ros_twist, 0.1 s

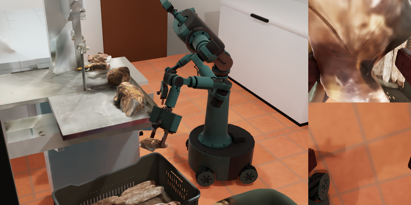R 406 -419 -16, 16 -2 -99, -2 -100 2, 86. L 590 932 492, 37 37 -85, 56 -82 -11, 63. Base. Camera 735 2296 1410, -9 -88 -47, -100 10 0

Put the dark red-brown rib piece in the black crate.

right_twist: {linear: {x: 0.000, y: 0.000, z: 0.000}, angular: {x: 0.00, y: 0.00, z: 0.00}}
right_gripper: {position: 0.086}
left_twist: {linear: {x: -0.087, y: 0.094, z: -0.373}, angular: {x: -0.29, y: 0.05, z: 0.09}}
left_gripper: {position: 0.022}
cmd_vel: {linear: {x: 0.000, y: 0.000}, angular: {z: 0.00}}
